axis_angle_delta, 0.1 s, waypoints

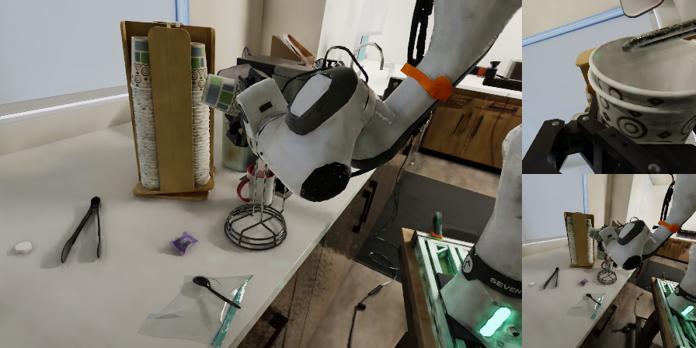R 577 -60 350, 65 -76 5, 26 15 -95, 80. Camera 354 550 521, 21 -85 -48, -95 -29 9

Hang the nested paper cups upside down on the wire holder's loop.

position: -1.5 -0.7 0.7; rotation: 0.41 -0.91 0.05 17.2; gripper: 8.0
